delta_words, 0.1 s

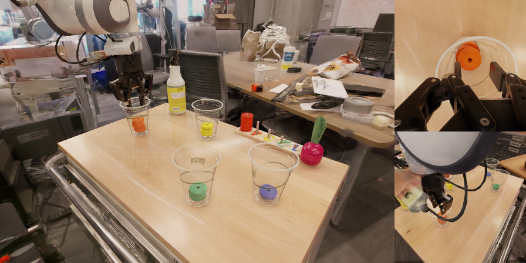R -197 261 659, 0 100 0, 71 0 71, 42. Camera 355, -1 47 88, 100 2 0

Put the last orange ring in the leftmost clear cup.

R right 8 up 60 near 9 tipaway 0 open 29
